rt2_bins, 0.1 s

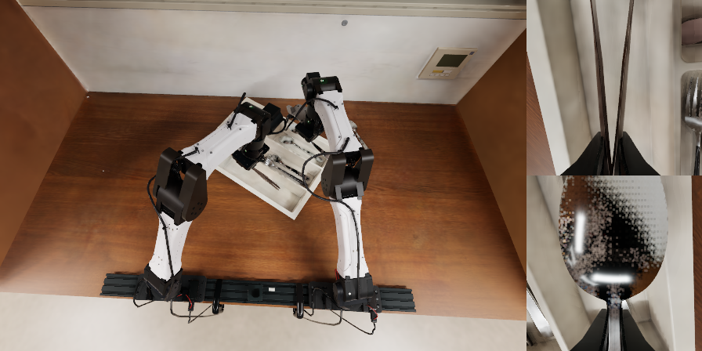R 496 -154 90, 5 -1 -100, 72 -70 5, 8. L 379 49 99, 6 16 -99, 77 -63 -5, 9. Camera -29 -22 819, 45 2 -89, 5 -100 0

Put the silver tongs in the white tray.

0 128 131 126 128 128 135 255 126 124 127 128 128 132 255
